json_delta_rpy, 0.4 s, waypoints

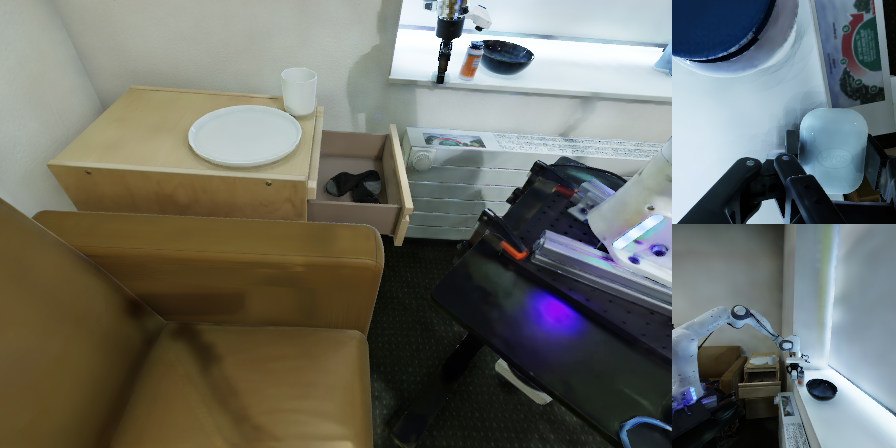R 596 -339 85, -10 -6 -99, -50 86 0, 49. Camera 103 627 484, 46 -51 -72, -70 -72 6

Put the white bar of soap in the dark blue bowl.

{"arm": {"position": {"x": -0.6, "y": 1.7, "z": 12.4}, "rotation": {"roll": 0.3, "pitch": -0.7, "yaw": -0.2}, "grip": 0.05}}
